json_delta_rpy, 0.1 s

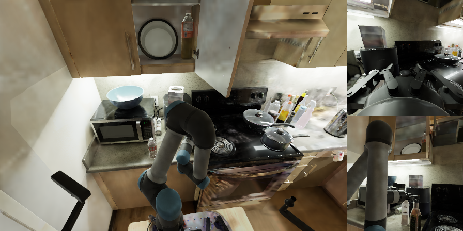R 461 -239 247, 89 -46 -4, -46 -89 -3, 67. Camera -300 23 935, 80 -13 -58, -16 -99 0

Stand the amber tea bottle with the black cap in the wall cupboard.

{"arm": {"position": {"x": 0.4, "y": -0.2, "z": 0.6}, "rotation": {"roll": -0.2, "pitch": 0.1, "yaw": 0.2}}}
